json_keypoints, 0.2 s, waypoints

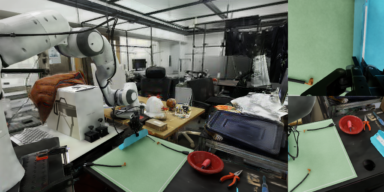R 626 257 71, 3 -14 -99, -23 96 -14, 7. Camera 146 -540 552, 55 80 -23, 82 -57 -2
{"arm": {"points": [622.4, 273.2, 189.4, 629.6, 244.2, 72.4, 623.4, 269.8, 68.7]}}

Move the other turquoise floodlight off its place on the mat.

{"arm": {"points": [618.1, 241.2, 256.6, 624.0, 215.2, 139.1, 619.2, 234.9, 136.3]}}
